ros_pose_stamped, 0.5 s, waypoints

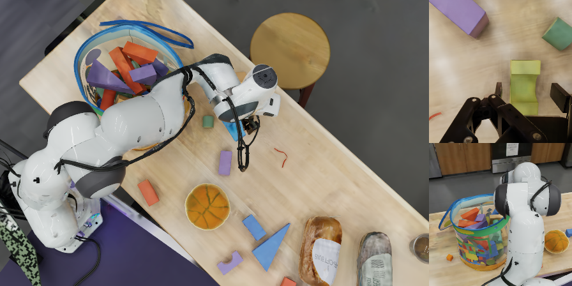R 302 512 33, -8 -19 -98, -91 41 -1, 72. Camera 421 216 1436, -10 14 -99, 85 53 -1
pose: {position: {x: 0.3025, y: 0.5123, z: 0.0331}, orientation: {x: 0.538, y: -0.836, z: 0.059, w: 0.083}}
gripper: {position: 0.0717}

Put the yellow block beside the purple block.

pose: {position: {x: 0.3060, y: 0.5137, z: 0.0159}, orientation: {x: 0.539, y: -0.835, z: 0.059, w: 0.086}}
